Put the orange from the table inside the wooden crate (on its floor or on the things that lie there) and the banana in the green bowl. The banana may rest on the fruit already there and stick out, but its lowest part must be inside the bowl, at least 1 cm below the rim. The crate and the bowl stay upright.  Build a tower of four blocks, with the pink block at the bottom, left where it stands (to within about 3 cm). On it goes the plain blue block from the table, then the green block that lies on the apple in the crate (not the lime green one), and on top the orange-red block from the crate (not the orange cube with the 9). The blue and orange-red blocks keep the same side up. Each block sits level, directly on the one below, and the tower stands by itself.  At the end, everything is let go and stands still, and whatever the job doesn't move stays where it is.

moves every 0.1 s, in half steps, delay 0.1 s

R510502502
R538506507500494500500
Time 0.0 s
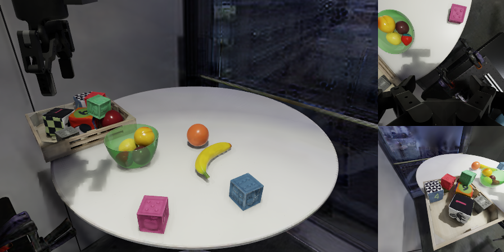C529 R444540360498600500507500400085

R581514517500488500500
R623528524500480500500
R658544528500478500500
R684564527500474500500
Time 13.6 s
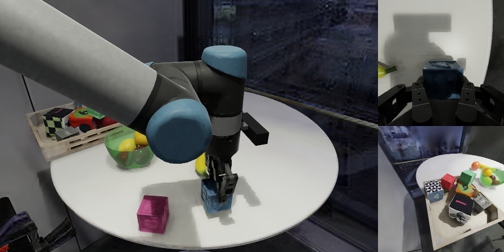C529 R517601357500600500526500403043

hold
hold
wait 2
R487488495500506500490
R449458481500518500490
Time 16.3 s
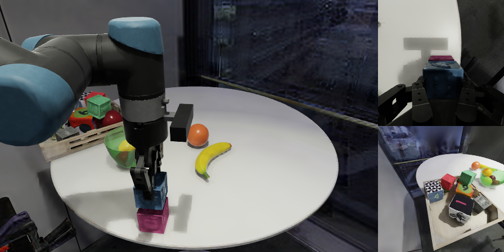C529 R482590347500600500486500401043

R499516502
R499512502
R499508502
R499504502500498500527
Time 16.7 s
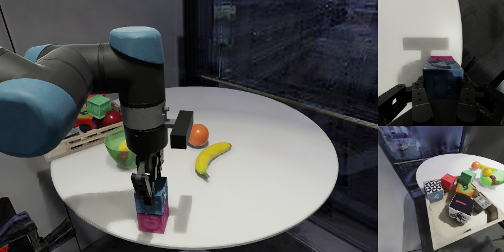C529 R482592347500600500486500401043

R499502502500498500527
R499502502500498500527
R499500502500500500520
R499500502500500500508
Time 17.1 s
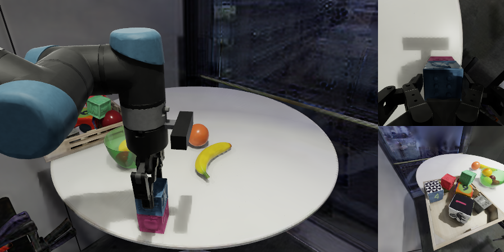C529 R482593347500600500487500401069

hold
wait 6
R500488500
R500476500
R500466500
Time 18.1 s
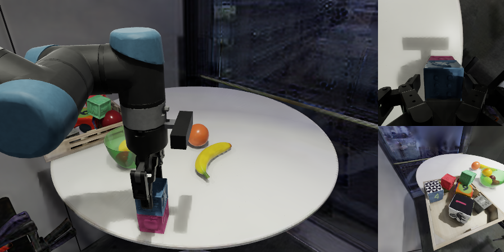C529 R482591347500600500487500401070

R500464500
R500464500
R502464501
R502464501
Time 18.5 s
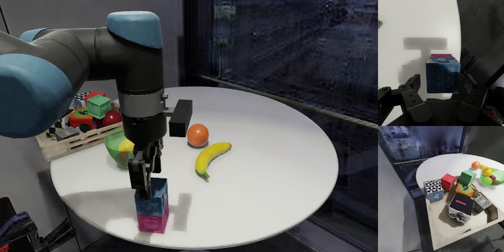C529 R482584347500600500487500401070

R502464501
R502470501
R502482501
R502492501
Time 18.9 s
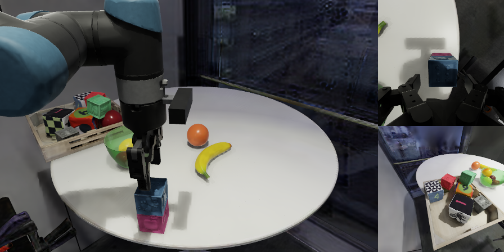C529 R482580347500600500487500401070

hold
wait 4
R503500503500496500500
R515500516500486500500
R533504533500470500500
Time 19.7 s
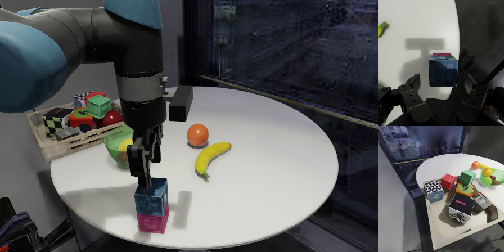C529 R483580348500600500489500401070

R551508553500456500500
R564514570499444502500
R572522588499434502500
R575530604499426502500
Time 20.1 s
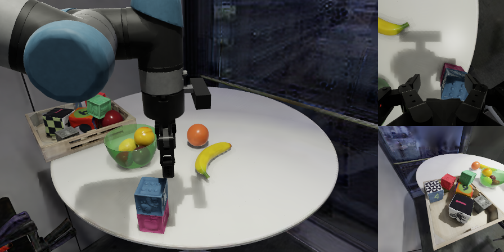C529 R495582362500600499527500404070

R571540615500422500500
R566548622500420500500
R559556624500422500500
R550558620499428502500
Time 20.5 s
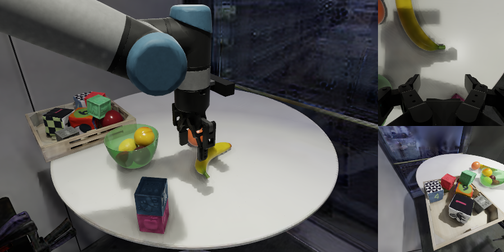C529 R507590383500600500569500428070

R538558612499436502500
R526554597500446500500
R518546575500456500500
R511530546500472500500
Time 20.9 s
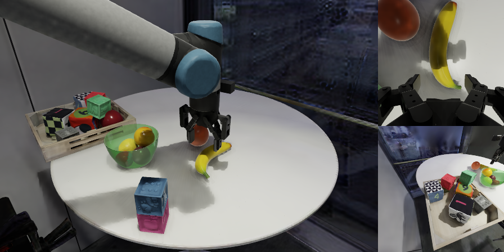C529 R511597399501600500587499451070

R505516521499488502500
R501508504
R500506500
R500506500
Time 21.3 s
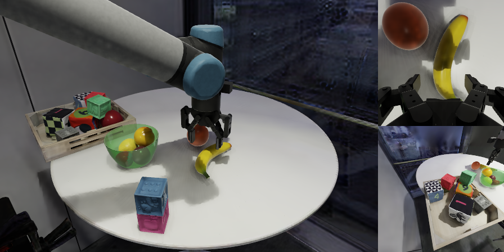C529 R512599401500600499590500456070

R500506500
R498506499
R500506500
hold
hold
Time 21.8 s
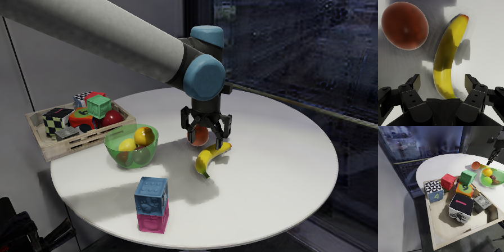C529 R512599401500600499590500456070

hold
hold
R500512500
R499524502
R499534502
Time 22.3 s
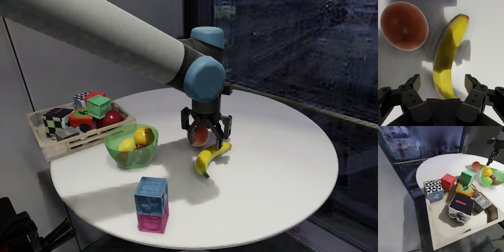C529 R512601401500600499590500456070

R497534501
R497534501
R497534501
R497532501
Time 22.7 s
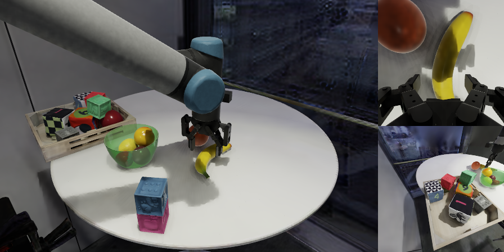C529 R512607402500600500590500456070

R498526499
R496520499
R498514499
R498510499
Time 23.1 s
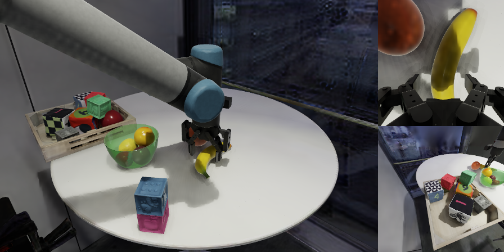C529 R512610402500600500590500456070

R498506499500500500460
R498504499500500500460
R498502499500500500460
R500500500500500500460
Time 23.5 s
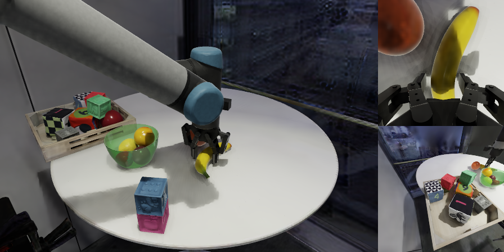C529 R512611402500600500590500456035

R500500500500500500464
R498502499500500500467
R498502499500500500467
R498500499500500500467
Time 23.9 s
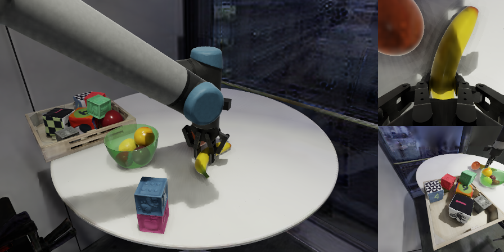C529 R512611402500600500590500456033

R498500499
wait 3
R498490499
R498478499
R500466500
R502462501
R502460501
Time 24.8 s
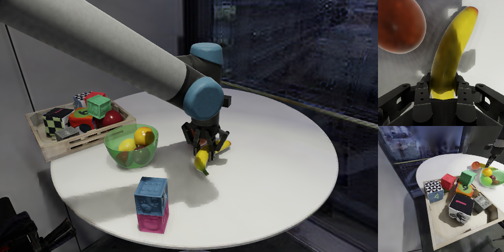C529 R511607401500600499590500456033

R502460501
R502458501
R502460501
R502458501
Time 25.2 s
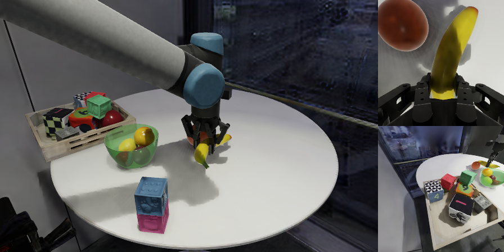C529 R511601401499600499590500456033

R502458501
R504458501
R502458501
R504470501
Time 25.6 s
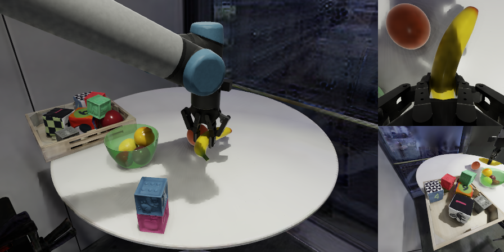C529 R511596401499600499590500456033

R502480501
R502492501
R502492501
R502494501
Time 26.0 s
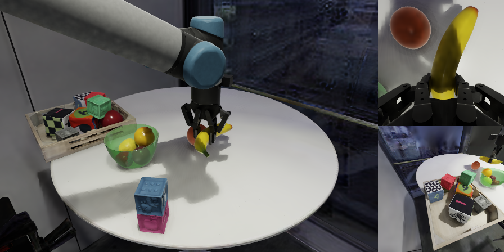C529 R512594401500600499590500456033

R502494501
R500496500
hold
hold
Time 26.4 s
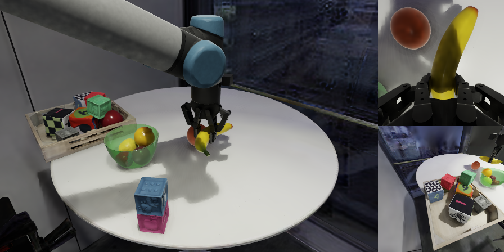C529 R512593402500600500590500456033

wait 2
R496498501500498500490
R480492501498488499490
R459482502495472496490
R434474499489456494490
R418468498488444493490
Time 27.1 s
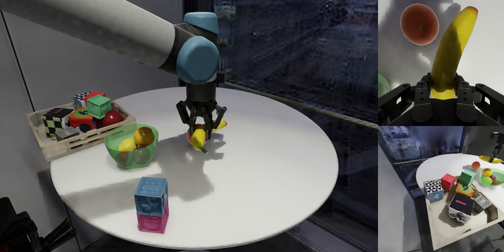C529 R506591402502600497595497469033

R407464494484436492490
R398462488483428494490
R393462484481424493490
R393464478479424494490
